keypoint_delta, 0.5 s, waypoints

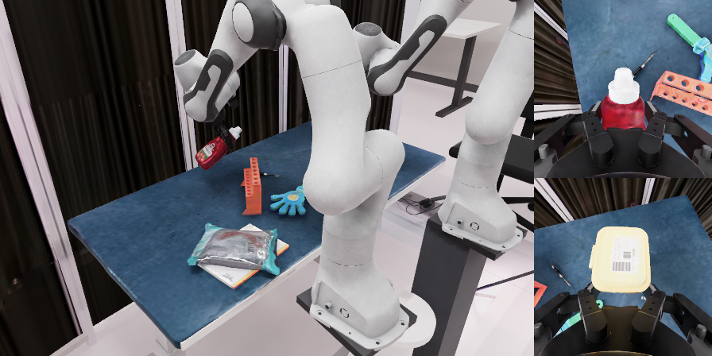R 210 522 1353, -22 89 39, 88 1 47, 65. L -134 584 1257, 27 91 32, 45 18 -87, 62. Camera 735, 0 50 87, 100 0 0

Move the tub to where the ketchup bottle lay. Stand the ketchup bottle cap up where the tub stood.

R532497497541499532474497488 L494511518532451579559464504
